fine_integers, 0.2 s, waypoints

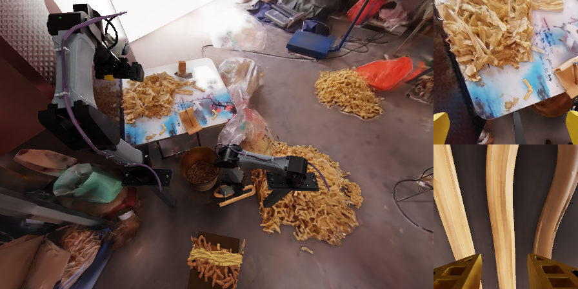R 80 -107 49, 8 4 -100, 94 32 9, 34. L 273 355 779, 44 1 -90, -2 -100 -2, 93. Camera -262 3 1192, 52 2 -85, 3 -100 0
8041,-10737,4932,18054,25183,1307,3412,27283,35473,77900,-30462,316,-7086,9300

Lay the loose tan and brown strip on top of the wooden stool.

8113,-10948,4771,17895,25158,1433,3360,27275,35459,77905,-30469,313,-7089,9300
